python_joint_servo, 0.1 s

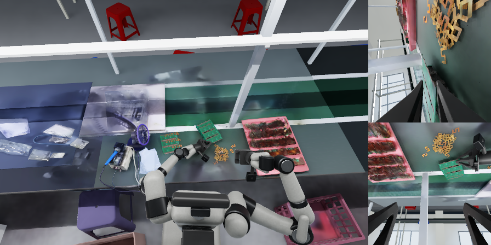R joints 51 82 114 -138 24 -67 -92, 277 -243 338, 54 1 -84, -3 100 -1, 89. L joints -7 19 -36 -89 -79 -26 -5, 470 -96 43, 46 -83 -32, -15 28 -95, 18. Camera -115 40 1259, 52 3 -85, 5 -100 -1
right.servo_j([0.895, 1.431, 1.990, -2.413, 0.415, -1.171, -1.605])
right.gripper.move(0.089)
left.servo_j([-0.124, 0.328, -0.637, -1.547, -1.383, -0.458, -0.087])
left.gripper.move(0.018)

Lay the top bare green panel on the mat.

left.servo_j([-0.110, 0.295, -0.615, -1.466, -1.451, -0.492, 0.102])
left.gripper.move(0.004)
